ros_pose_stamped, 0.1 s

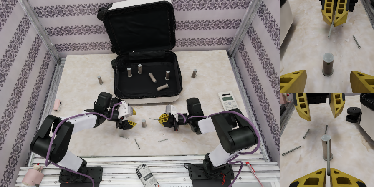R 234 -86 80, 12 95 -29, 99 -14 -5, 3. L 240 45 94, 2 -89 -46, -100 -3 2, 51. Camera -174 -15 977, 54 3 -84, -2 -100 -4
right_pose: {position: {x: 0.2343, y: -0.0856, z: 0.0802}, orientation: {x: -0.618, y: -0.514, z: -0.436, w: 0.404}}
right_gripper: {position: 0.0030}
left_pose: {position: {x: 0.2396, y: 0.0455, z: 0.0945}, orientation: {x: 0.617, y: -0.590, z: 0.370, w: 0.366}}
left_gripper: {position: 0.0506}

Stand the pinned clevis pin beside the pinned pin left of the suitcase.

right_pose: {position: {x: 0.2432, y: -0.0886, z: 0.0768}, orientation: {x: -0.612, y: -0.510, z: -0.462, w: 0.389}}
right_gripper: {position: 0.0000}
left_pose: {position: {x: 0.2389, y: 0.0438, z: 0.0952}, orientation: {x: 0.604, y: -0.599, z: 0.369, w: 0.374}}
left_gripper: {position: 0.0511}
